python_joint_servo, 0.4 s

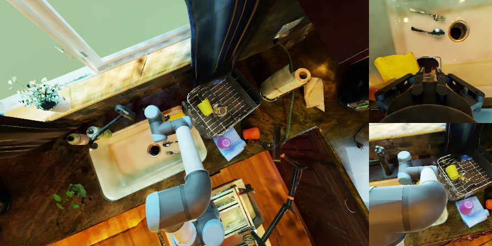R joints -187 -49 90 -128 -92 -182, 672 39 -51, -5 -4 -100, 9 100 -4, 32. Camera 462 -41 1032, 13 -5 -99, -40 -92 0
arm.servo_j([-3.268, -0.864, 1.575, -2.234, -1.612, -3.176])
arm.gripper.move(0.032)

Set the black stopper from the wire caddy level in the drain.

arm.servo_j([-3.306, -0.862, 1.586, -2.248, -1.614, -3.213])
arm.gripper.move(0.041)
